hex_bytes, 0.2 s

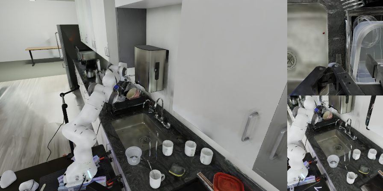R -240 693 1500, -11 99 -13, -43 7 90, 42. Camera 1054, 0 42 91, 100 0 0

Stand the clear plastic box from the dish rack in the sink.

7F683D9138038007F6817
